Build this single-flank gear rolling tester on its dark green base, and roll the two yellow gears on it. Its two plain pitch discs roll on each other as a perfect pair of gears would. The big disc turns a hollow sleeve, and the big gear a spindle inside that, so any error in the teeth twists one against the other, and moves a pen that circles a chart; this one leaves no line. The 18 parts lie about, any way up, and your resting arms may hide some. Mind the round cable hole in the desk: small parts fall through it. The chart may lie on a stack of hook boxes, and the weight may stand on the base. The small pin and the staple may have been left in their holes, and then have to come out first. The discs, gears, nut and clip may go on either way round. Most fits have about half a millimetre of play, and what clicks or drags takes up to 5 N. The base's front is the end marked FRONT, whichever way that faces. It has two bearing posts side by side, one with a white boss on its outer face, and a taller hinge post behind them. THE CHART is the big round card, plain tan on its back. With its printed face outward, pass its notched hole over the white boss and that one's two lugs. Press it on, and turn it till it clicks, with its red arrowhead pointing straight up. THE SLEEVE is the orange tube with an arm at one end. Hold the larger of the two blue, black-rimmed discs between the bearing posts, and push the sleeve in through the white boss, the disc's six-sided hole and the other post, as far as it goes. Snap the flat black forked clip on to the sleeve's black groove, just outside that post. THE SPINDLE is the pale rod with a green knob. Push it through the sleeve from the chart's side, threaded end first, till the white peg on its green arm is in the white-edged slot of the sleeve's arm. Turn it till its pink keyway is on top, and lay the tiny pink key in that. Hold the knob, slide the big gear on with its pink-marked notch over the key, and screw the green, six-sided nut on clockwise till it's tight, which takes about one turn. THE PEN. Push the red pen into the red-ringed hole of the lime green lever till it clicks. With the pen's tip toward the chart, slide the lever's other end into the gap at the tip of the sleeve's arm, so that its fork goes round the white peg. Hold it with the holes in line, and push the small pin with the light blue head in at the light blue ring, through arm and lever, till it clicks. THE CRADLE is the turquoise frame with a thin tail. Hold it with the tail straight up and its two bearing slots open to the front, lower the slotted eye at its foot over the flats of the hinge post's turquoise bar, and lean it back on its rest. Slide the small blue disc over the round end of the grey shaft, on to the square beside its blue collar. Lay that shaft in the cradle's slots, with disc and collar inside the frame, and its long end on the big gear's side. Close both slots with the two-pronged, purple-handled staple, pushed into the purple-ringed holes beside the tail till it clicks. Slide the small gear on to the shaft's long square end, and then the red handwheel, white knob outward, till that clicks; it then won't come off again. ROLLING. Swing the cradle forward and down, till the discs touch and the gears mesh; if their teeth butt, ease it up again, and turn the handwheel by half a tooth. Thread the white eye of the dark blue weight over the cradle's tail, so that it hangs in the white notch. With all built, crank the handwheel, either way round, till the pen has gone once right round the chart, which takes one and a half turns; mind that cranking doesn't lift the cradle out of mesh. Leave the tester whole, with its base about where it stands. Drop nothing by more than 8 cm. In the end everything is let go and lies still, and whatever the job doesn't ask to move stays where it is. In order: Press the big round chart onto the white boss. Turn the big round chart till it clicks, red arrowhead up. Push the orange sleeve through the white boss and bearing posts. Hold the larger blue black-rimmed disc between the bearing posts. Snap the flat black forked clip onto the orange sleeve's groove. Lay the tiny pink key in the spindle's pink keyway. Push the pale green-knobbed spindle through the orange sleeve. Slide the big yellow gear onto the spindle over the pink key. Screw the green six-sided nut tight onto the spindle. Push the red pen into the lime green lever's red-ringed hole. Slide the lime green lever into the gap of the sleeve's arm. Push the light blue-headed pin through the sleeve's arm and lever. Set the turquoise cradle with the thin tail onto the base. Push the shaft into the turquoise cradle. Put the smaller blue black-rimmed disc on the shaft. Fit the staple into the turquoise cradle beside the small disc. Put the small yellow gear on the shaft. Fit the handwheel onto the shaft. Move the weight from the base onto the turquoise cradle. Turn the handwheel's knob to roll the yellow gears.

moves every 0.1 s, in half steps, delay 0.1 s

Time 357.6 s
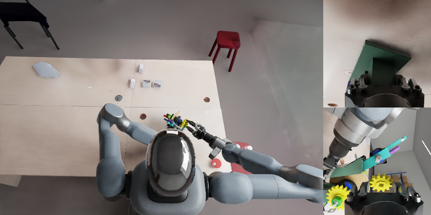C559 R537758372425509566503402517051e645696272 L521811383514575565402501520056e432715359

L486500519
L486500517
L486500517
L486500519
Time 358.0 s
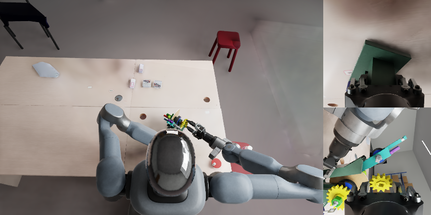C559 R537758372425509566503401517051e645696272 L521811383514575565402501520056e432715359

L486500519
L486500517
L486500517
L489498513
L493498507502498500490
L496496502
L498496498500500500490
L498496500500500500521
L498496502500500500521
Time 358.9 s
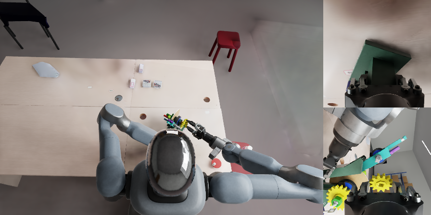C559 R537758372425509566503401517051e645696272 L521811383514574565402501520056e432715359

L498496502500500500518
L500498498500500500507
hold
hold
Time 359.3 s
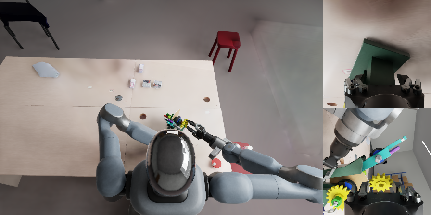C559 R537758372425509566503401517051e645696272 L520810384514574565402501520075e432715359

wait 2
L496480482
L491460465
L494448453
L494448451
L485440444497512494500
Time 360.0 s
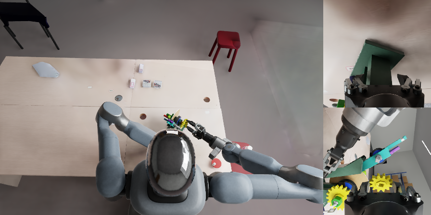C559 R537758372425509566503401517051e645696272 L518802377513574566402500519075e429711359

L474432437495520489500
L450426455491520489500
L442426473487520489500
L431426510489510487500
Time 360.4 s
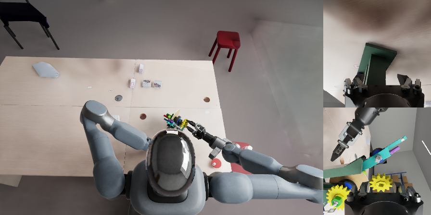C559 R537758372425509566503401517051e645696272 L511789368526577559405508531075e412701352

L431430528487504487500
L435432548487498485500
L442428565488494483500
L451430574486492481500
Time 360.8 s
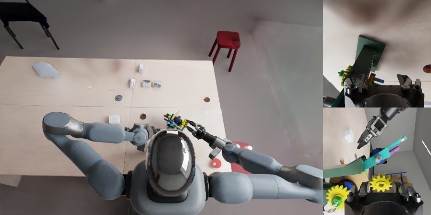C559 R537758372425509566503401517051e645696272 L498775373536579549408522532075e385690330

L458426582486488479500e456504430
L470426584484488476500e474510455
L480424585484490472500
L488420583486490473500
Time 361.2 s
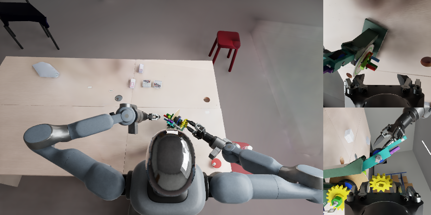C559 R537758372425509566503401517051e645696272 L492760386547578541412541523075e376689317

L494418584486492473500
L504420583488496477500
L504424587492496481500
L501454556497498490500e512506521
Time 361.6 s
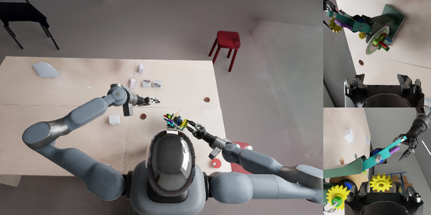C559 R537758372425509566503401517051e645696272 L492744401560572534420558516075e377688318

L492486525e501512506
L496504502
L498504500
hold
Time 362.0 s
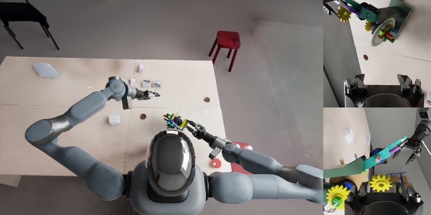C559 R537758372425509566503401517051e645696271 L492740406562571534422561515075e378688320

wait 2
R502502498e501502492
R509508491498502498490e498508474
R518516482498506496490e497518447
R521518472498510496490e493528425
R521518468498512496490e486538408
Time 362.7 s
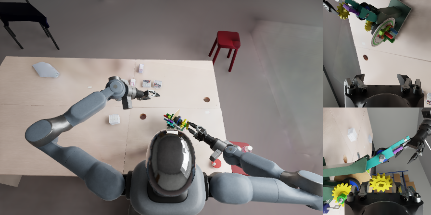C559 R539760369427511568501402518051e644699264 L492740406562571534422561515075e378688320

R517520463500514496490e476548395
R509520463500516498490e462558386
R499514466500516500490e448568385
R490506473500518502490e434572385
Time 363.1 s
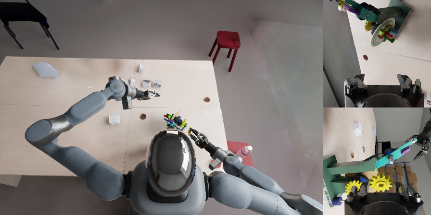C559 R543765361435514574499402518051e637709242 L492740406562571534422561515075e378688320

R482498478502518502490e423576394
R475490488504518504490e411578403
R472482497503518506490e403578417
R469474505505518507490e402574433
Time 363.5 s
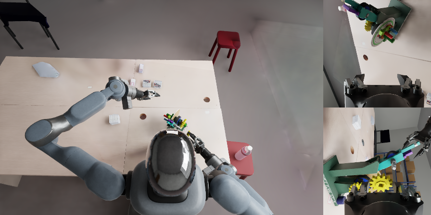C559 R539766357445513582502402517051e621724221 L492740406562571534422561515075e378688320

R471468509505516507490e404566447
R477466514505514507490e413556462
R481468514506512505490e426546473
R485474511504510504490e443534483
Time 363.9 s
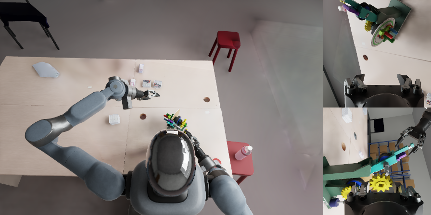C559 R534761359454509588506401513051e603737210 L492740406562571534422561515075e378688320

R491482507502506504490e467520491
R498490504e488508499
R500496502
hold
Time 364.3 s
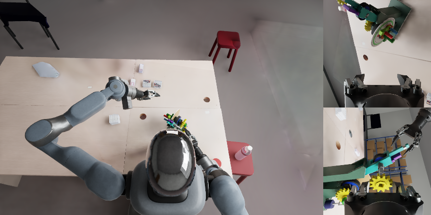C559 R533758360457507590508401512051e596741208 L492740406562571534422561515075e378688320

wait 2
R493498505
R489498511502500500490
R489498509
R491502507e474518500
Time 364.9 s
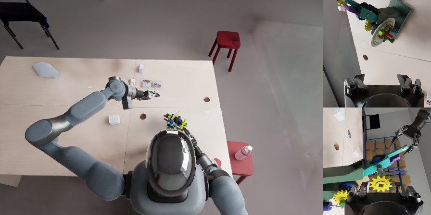C559 R531757361457506590509401511051e595743209 L492740406562571534422561515075e378688320

R493504507e468520497
R493502507
R493502505
R494504503
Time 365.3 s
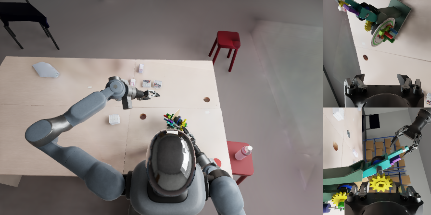C559 R530757362457506590509401511051e591746209 L492740406562571534422561515075e378688320

R494502503e470514497
R496502504e472512495
hold
hold
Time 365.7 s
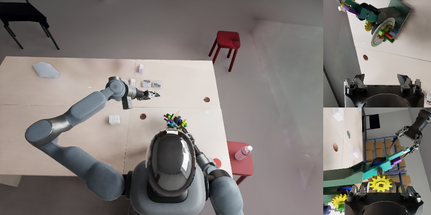C559 R528757363457506590509401511051e588748209 L492740406562571534422561515075e378688320

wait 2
R496502504502500498490
R491500505502500496490
R487500507500500496490
R487500509501500494490e476518504
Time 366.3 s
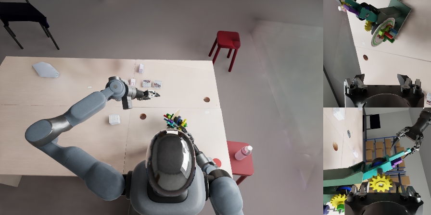C559 R528758364457507590506401510051e587749210 L492740406562571534422561515075e378688320

R491496505e476512500
R498496502
hold
hold
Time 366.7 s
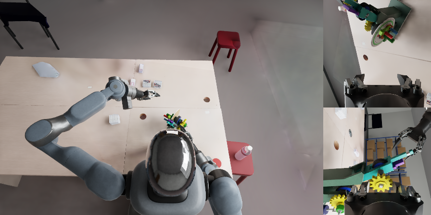C559 R527758365457507590504401510051e584752210 L492740406562571534422561515075e378688320

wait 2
R494498501502498502490
R491498505
R491502507502498502490
R489502507
R489502507502498502490
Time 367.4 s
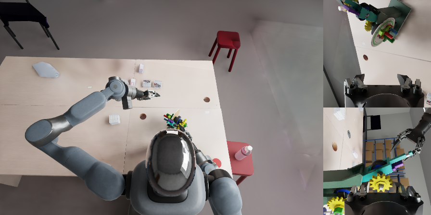C559 R525757366456506590505400509051e584753211 L492740406562571534422561515075e378688320

R489502507504496502490
R494502503e488508503
Re486504497
hold
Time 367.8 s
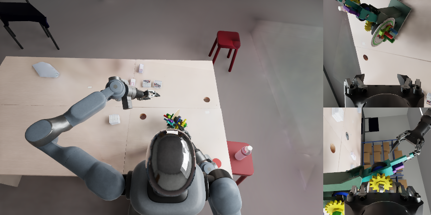C559 R524757367454504589506400507051e583755213 L492740406562571534422561515075e378688320

hold
hold
R498502500500500500514
R498502500500500500509
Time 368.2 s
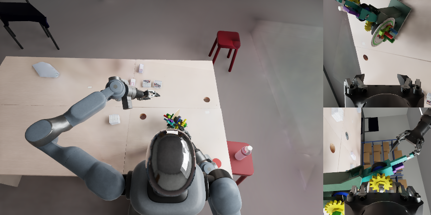C559 R524757367455503589506400507052e582755213 L492740406562571534422561515075e378688320

R500502500500500500506
hold
hold
hold
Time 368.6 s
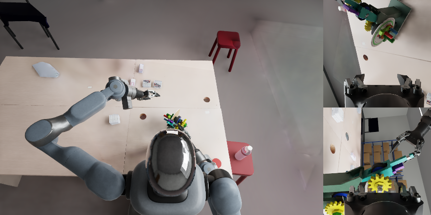C559 R523757367454503589506400507059e583754212 L492740406562571534422561515075e378688320

R518500476
R533500449
R522504460
R531520489
R548532504500500502500
